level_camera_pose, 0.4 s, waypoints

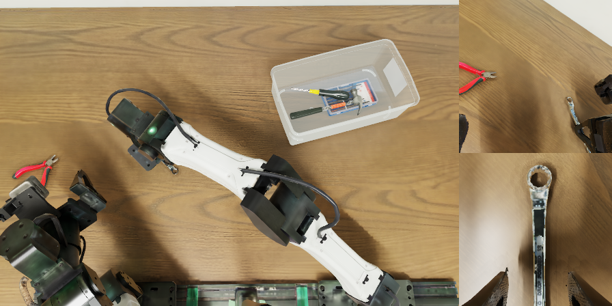R -181 872 311, -25 94 23, 68 0 73, 43. L -306 701 169, -29 46 84, 83 -31 46, 94. Camera 904, 0 95 33, 100 0 0
R455718328475594523568500573043 L424675292471546584583469546094

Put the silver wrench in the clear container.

R455723328476594523569500573043
